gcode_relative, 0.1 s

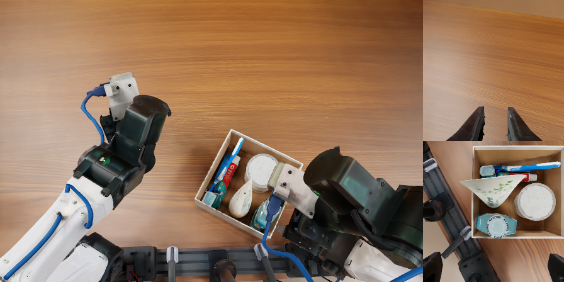R 86 -121 264, 21 38 -90, 88 -48 0, 82. L 311 186 214, 80 25 -55, 29 -96 -1, 20. Camera 3 22 890, 31 -1 -95, -3 -100 0

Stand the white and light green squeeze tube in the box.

M2
